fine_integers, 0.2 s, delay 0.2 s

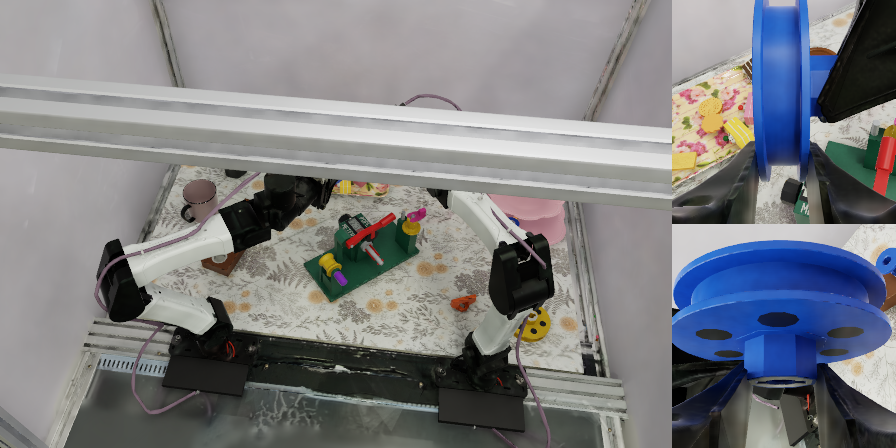R 285 21 350, 19 97 -12, 56 -21 -80, 32. L 261 64 353, 88 -47 -4, -47 -87 -12, 22. Camera -585 -59 1262, 62 8 -78, 13 -99 0
28450,2091,34988,-16887,-3796,-6166,3198,26097,6436,35314,20023,-6252,19794,2188

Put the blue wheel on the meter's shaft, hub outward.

28422,2079,35197,-16854,-3811,-6245,44,26197,6595,35047,20091,-6299,19686,4206
